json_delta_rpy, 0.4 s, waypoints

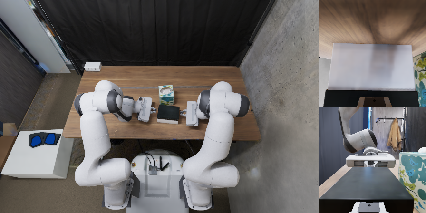R 468 -173 78, 11 98 -15, 99 -11 -1, 0. L 490 29 73, -10 -97 -20, 99 -10 -2, 0. Camera -148 -31 1191, 52 2 -86, 1 -100 -2

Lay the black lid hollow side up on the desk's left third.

{"right": {"position": {"x": -3.6, "y": 3.4, "z": 0.4}, "rotation": {"roll": -1.2, "pitch": -0.1, "yaw": -0.4}}, "left": {"position": {"x": -3.7, "y": -3.0, "z": 2.1}, "rotation": {"roll": -1.1, "pitch": -0.8, "yaw": -1.1}}}
